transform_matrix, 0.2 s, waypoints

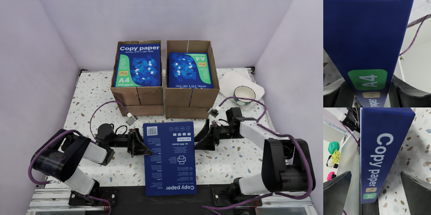R 197 -133 135, 0 99 -11, 65 -8 -76, 86. L 170 60 121, -1 -100 -3, -53 -2 85, 48. Camera -80 -1 851, 54 1 -84, 0 -100 -2
right matrix: 0.760 0.650 -0.002 0.197 0.072 -0.081 0.994 -0.133 0.646 -0.755 -0.108 0.135; gripper: 0.086
left matrix: 0.847 -0.531 -0.007 0.170 -0.021 -0.019 -1.000 0.060 0.531 0.847 -0.028 0.121; gripper: 0.048

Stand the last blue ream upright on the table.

right matrix: 0.743 0.669 0.017 0.210 0.064 -0.097 0.993 -0.122 0.666 -0.737 -0.115 0.137; gripper: 0.087
left matrix: 0.808 -0.589 0.002 0.175 -0.001 -0.005 -1.000 0.059 0.589 0.808 -0.005 0.128; gripper: 0.006
